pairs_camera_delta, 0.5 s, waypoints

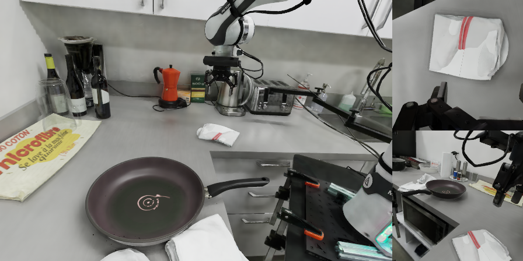R 107 -159 939, -2 90 44, -96 -15 25, 88. Camera 477, 9 -89 -46

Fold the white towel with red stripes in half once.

done
